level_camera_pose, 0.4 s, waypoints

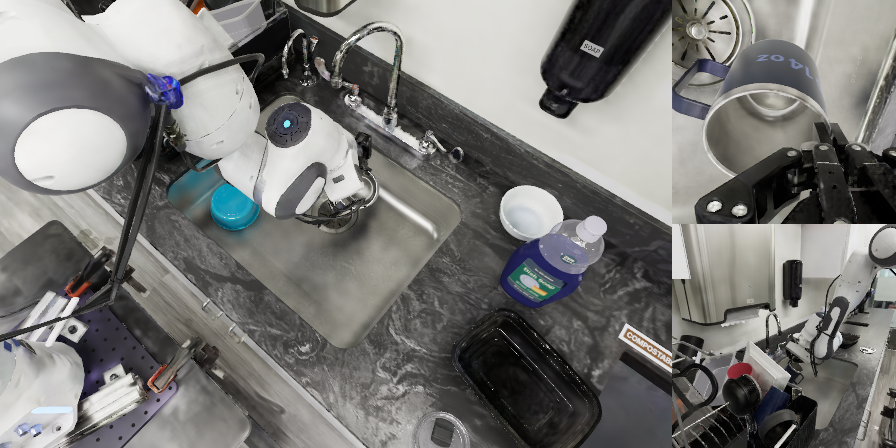R 60 769 532, 38 85 36, 40 -50 77, 5. Camera 781, 0 89 46, 100 0 0
R515692383538585536540450577005

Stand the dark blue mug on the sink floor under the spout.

R497696392535592520509475597000
